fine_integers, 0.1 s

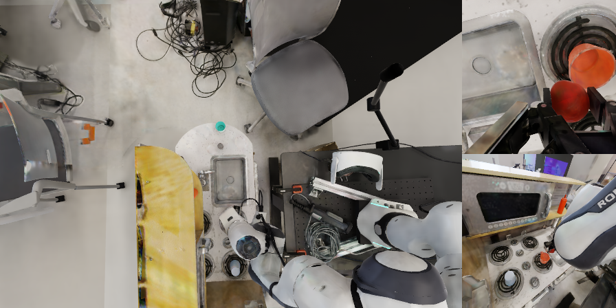R 567 9 100, 14 -2 -99, 17 99 0, 44. Camera 565 -215 1078, 0 -6 -100, -100 0 0
56720,942,10048,2521,29933,-124,4421

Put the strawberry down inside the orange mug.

55751,4626,9210,2539,29950,-219,418
